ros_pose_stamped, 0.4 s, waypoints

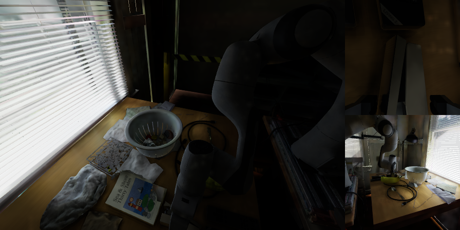R 483 341 33, 6 42 -91, 13 90 43, 58. Camera 484 485 607, 19 -75 -63, -97 -26 1
pose: {position: {x: 0.4827, y: 0.3415, z: 0.0331}, orientation: {x: 0.068, y: 0.974, z: 0.217, w: 0.015}}
gripper: {position: 0.0580}

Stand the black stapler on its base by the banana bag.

pose: {position: {x: 0.4823, y: 0.3402, z: 0.0336}, orientation: {x: 0.068, y: 0.974, z: 0.215, w: 0.014}}
gripper: {position: 0.0542}
